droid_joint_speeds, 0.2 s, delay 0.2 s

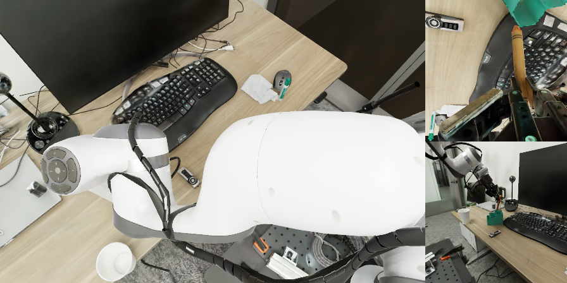R joints 33 32 -5 -96 -40 127 120, 665 243 212, 35 -41 -84, 89 43 16, 14. Camera 309 311 857, 34 -30 -89, -64 -77 1

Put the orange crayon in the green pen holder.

[-0.01, 0.01, -0.01, 0.01, 0.05, 0.01, -0.02, 1.00]
